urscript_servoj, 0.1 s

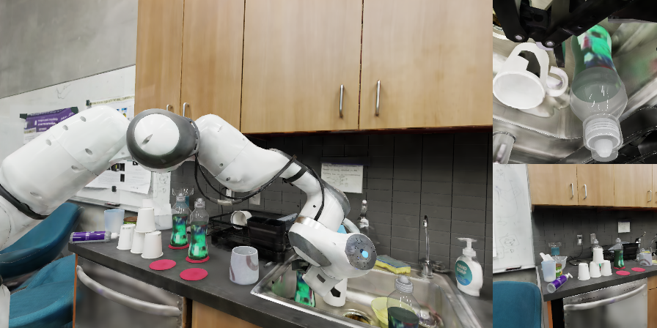R joints -44 47 -7 -84 81 115 55, 636 -445 172, 78 40 -47, -45 89 0, 88. Camera -163 -563 499, 91 41 0, 41 -91 4
servoj([-0.7602, 0.8221, -0.1282, -1.4633, 1.4118, 2.0004, 0.9606])
rq_move(1)

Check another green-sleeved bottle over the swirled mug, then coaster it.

servoj([-0.7564, 0.8494, -0.1238, -1.4337, 1.4119, 2.0169, 0.9647])
